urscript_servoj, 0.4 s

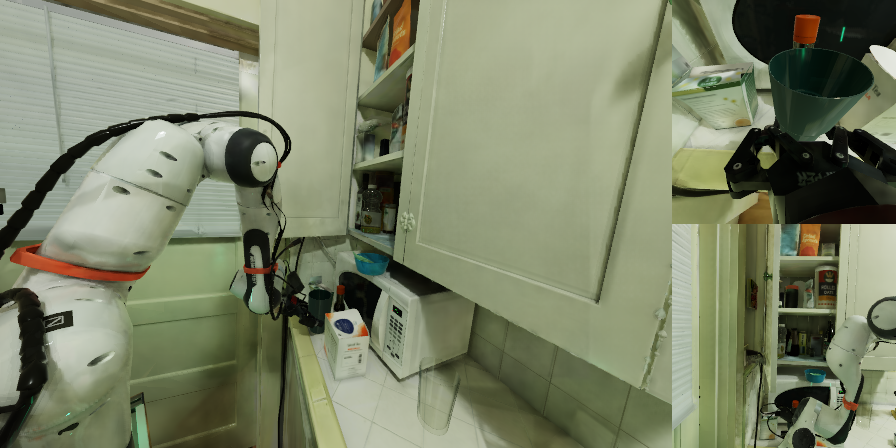R joints 5 24 21 -135 -118 127 -28, 566 141 51, 78 -35 -52, -41 -91 0, 75. Camera 54 -409 515, 71 69 -13, 70 -71 7
servoj([0.0871, 0.4173, 0.3638, -2.3595, -2.0597, 2.2122, -0.4836])
rq_move(39)

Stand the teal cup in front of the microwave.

servoj([0.0955, 0.4460, 0.3523, -2.3363, -2.0618, 2.2071, -0.4861])
rq_move(156)
